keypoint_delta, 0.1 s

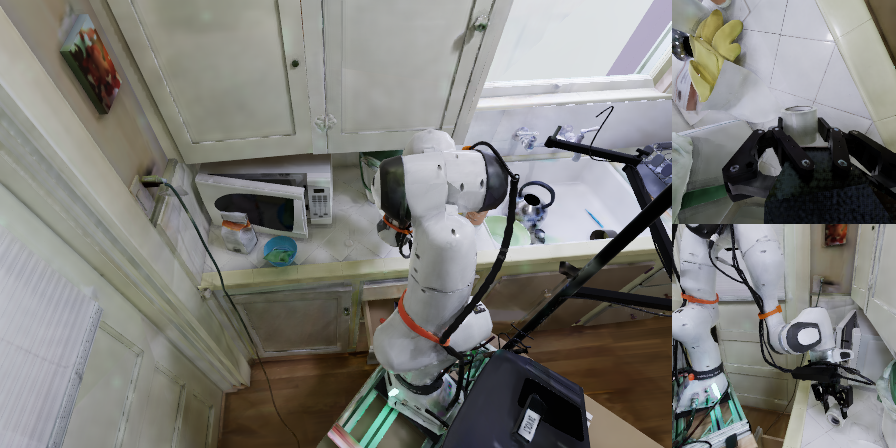R 221 980 788, 26 92 30, -39 38 -84, 59. Camera 1051, 0 78 63, 100 0 0

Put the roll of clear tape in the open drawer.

R500495491487512469518483537
